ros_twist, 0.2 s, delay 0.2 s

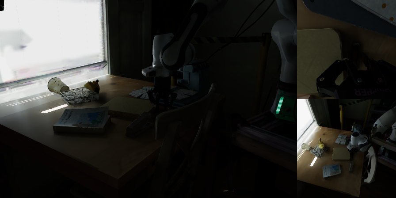R 387 383 15, 0 0 -100, -89 -45 0, 38. Camera -438 1104 449, 75 -58 -33, -62 -79 0

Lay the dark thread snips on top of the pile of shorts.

twist: {linear: {x: 0.000, y: 0.000, z: 0.000}, angular: {x: 0.00, y: 0.00, z: 0.00}}
gripper: {position: 0.000}
